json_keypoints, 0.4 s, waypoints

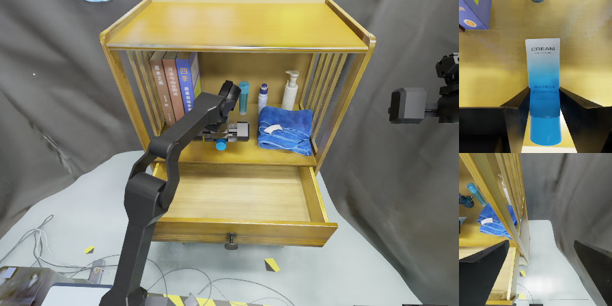R 348 -299 448, 77 1 -64, 1 -100 0, 86. L 522 126 197, 48 2 -87, 3 -100 -1, 29. Camera -45 71 719, 69 3 -72, 4 -100 0
{"right": {"points": [255.7, -300.6, 525.5, 347.0, -246.2, 448.6, 348.1, -352.2, 448.1]}, "left": {"points": [463.9, 122.9, 301.7, 522.8, 101.2, 196.5, 521.2, 150.0, 196.9]}}

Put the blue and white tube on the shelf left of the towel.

{"right": {"points": [255.6, -300.6, 525.7, 346.9, -246.2, 448.8, 348.1, -352.2, 448.3]}, "left": {"points": [477.1, 129.5, 280.8, 536.5, 90.0, 175.4, 534.0, 174.4, 176.2]}}
